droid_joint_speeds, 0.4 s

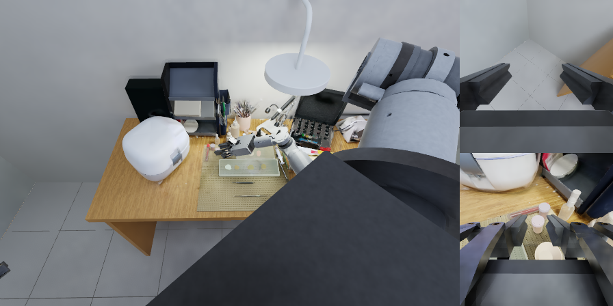R joints 96 -93 -42 -66 58 52 -84, 641 -438 41, 72 34 -60, 43 -90 0, 32. L joints 77 97 -98 -80 11 44 -17, 695 469 83, 73 -1 -68, 1 -100 2, 74. Torso joints 59. Base. Head -40 52. Camera 94 -39 873, 47 -40 -79, -65 -76 0

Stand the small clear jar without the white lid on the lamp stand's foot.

[0.07, 0.02, 0.00, 0.17, 0.03, -0.06, -0.11, 0.53, 0.00, 0.00, 0.00, 0.00, 0.00, 0.00, 0.00, 0.00, 0.000, 0.000, 0.000, 0.000, 0.00, 0.00]
